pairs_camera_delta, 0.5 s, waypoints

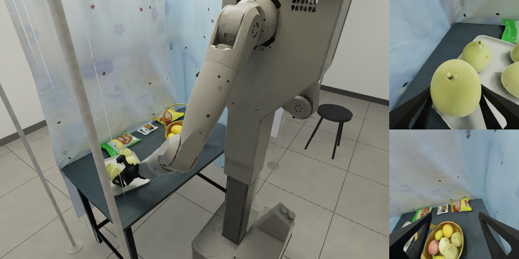R 49 -329 1538, -74 -4 67, 67 -13 73, 89. L -388 246 1293, -81 30 51, 36 -42 83, 73. Base. Camera 1003, 0 -83 -56

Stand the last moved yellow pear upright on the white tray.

R: position x=+0 y=+0 z=+0 grip=+1 | L: position x=-6 y=+25 z=+7 rotation rx=-0.4 ry=-1.5 rz=+1.1 grip=-8 | base forward=+0 left=+0 turn_left=+0.0
